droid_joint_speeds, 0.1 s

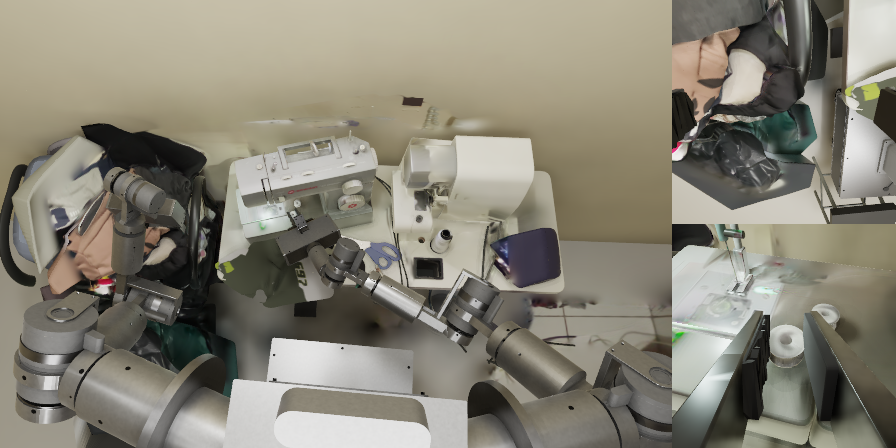R joints 140 -108 -147 -37 -14 43 53, 508 178 131, 74 45 -50, 52 -85 0, 18. L joints 57 74 -86 -107 -15 140 -20, 414 518 206, 1 -2 -100, -5 -100 2, 96. Camera 3 23 1458, 34 2 -94, 8 -100 1

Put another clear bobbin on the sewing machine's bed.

[0.12, -0.13, -0.03, 0.40, -0.01, -0.22, 0.11, 0.86, 0.00, 0.00, 0.00, 0.00, 0.00, 0.00, 0.00, 0.00]
